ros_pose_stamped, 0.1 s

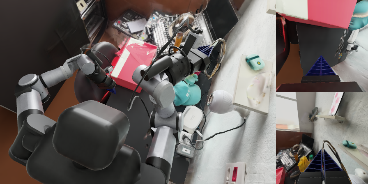R 520 -244 614, 88 -47 -9, -44 -88 19, 6. L 393 145 131, 5 -50 -87, 12 -86 50, 0. Camera 32 -161 1138, 38 16 -91, 39 -92 0
right_pose: {position: {x: 0.5195, y: -0.2445, z: 0.6138}, orientation: {x: 0.729, y: -0.108, z: 0.637, w: 0.225}}
right_gripper: {position: 0.0060}
left_pose: {position: {x: 0.3928, y: 0.1446, z: 0.1310}, orientation: {x: 0.964, y: 0.062, z: 0.009, w: 0.258}}
left_gripper: {position: 0.0000}

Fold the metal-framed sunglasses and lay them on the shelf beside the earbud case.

right_pose: {position: {x: 0.5146, y: -0.2910, z: 0.6546}, orientation: {x: 0.741, y: -0.181, z: 0.601, w: 0.240}}
right_gripper: {position: 0.0000}
left_pose: {position: {x: 0.3927, y: 0.1447, z: 0.1308}, orientation: {x: 0.964, y: 0.062, z: 0.009, w: 0.258}}
